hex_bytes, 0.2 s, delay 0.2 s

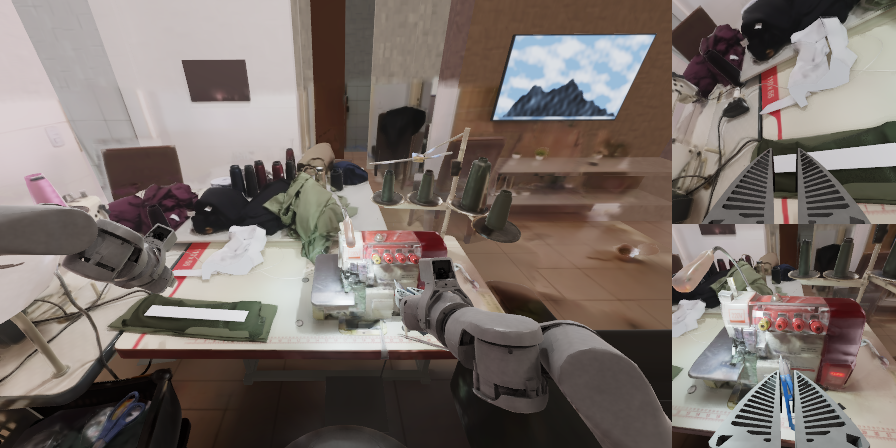R 158 457 462, -8 55 83, 100 0 9, 15. L -457 489 541, -31 73 60, 89 44 -8, 29. Base. Camera 645, 0 51 86, 100 1 0

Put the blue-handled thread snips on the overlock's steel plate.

7B37558737FF7ED7E9FFF800800800800800800C07800800800
